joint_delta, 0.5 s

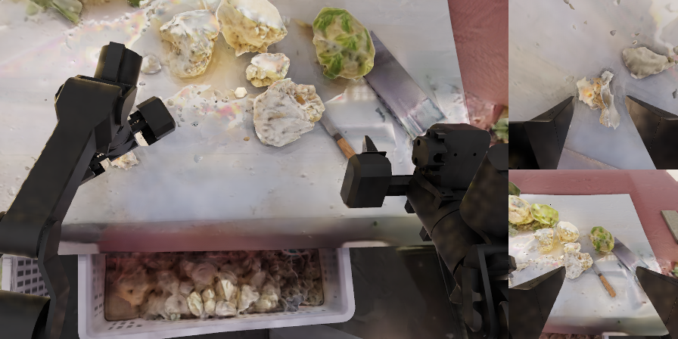R joints 0 68 74 -44 0 0, 351 -230 296, 79 0 -61, 0 -100 1, 86. L joints -12 125 98 -59 -2 -44, 420 146 30, 6 2 -100, 53 -85 2, 63. Camera 204 31 779, 23 -15 -96, -5 -99 14

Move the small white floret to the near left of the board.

L500502496507500500481
